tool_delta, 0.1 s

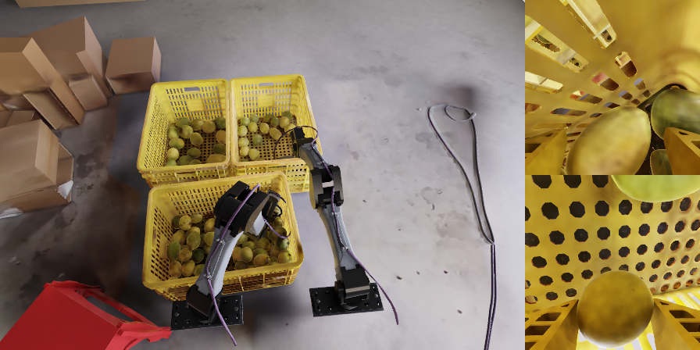R 150 1097 732, 3 97 23, -8 -23 97, 51. L -17 1067 527, 1 68 73, 84 39 -38, 71. Camera 1158, -1 84 54, 100 1 0

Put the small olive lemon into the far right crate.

R500500500500500500473 L494497501503498501499
